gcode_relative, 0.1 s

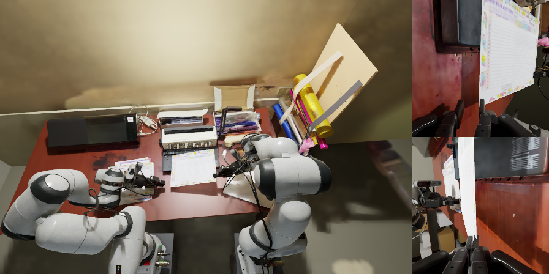R 362 -78 116, -13 86 -50, 0 -50 -86, 5. L 341 232 52, 7 -88 -47, 4 -47 88, 26. Camera -115 -10 1234, 55 -1 -83, -1 -100 1

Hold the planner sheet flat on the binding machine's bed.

T1 G91 G1 X-0.1 Y-0.4 Z-6.7 A0.0 B0.0 C0.0 S0.0
T2 G91 G1 X-0.3 Y-3.7 Z-0.9 A0.0 B0.0 C0.0 S26.7
